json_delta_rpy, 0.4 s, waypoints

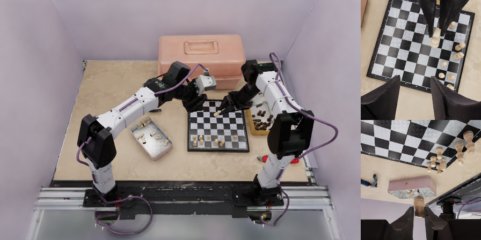R 316 -164 174, -7 39 -92, -95 -30 -6, 14. L 329 -69 216, 20 -77 -60, -97 -23 -2, 42. Camera -162 13 956, 49 0 -87, -1 -100 0

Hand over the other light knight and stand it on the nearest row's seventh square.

{"right": {"position": {"x": -65.5, "y": -70.4, "z": -19.9}, "rotation": {"roll": -24.4, "pitch": -4.8, "yaw": 44.6}, "grip": 0.00}, "left": {"position": {"x": -14.4, "y": 204.7, "z": -71.3}, "rotation": {"roll": 41.2, "pitch": 9.3, "yaw": 26.7}, "grip": 0.30}}
